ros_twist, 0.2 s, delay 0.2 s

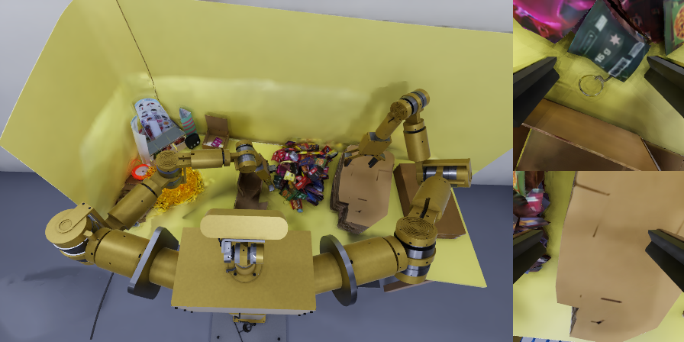R 442 -451 165, 4 3 -100, 1 -100 -3, 91. L 434 -100 12, 11 -34 -93, -97 -24 -3, 80. Camera -174 -20 1198, 49 0 -87, 2 -100 1

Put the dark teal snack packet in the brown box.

right_twist: {linear: {x: 0.000, y: 0.000, z: 0.000}, angular: {x: 0.00, y: 0.00, z: 0.00}}
right_gripper: {position: 0.091}
left_twist: {linear: {x: 0.011, y: -0.030, z: -0.008}, angular: {x: 0.00, y: 0.00, z: 0.00}}
left_gripper: {position: 0.082}
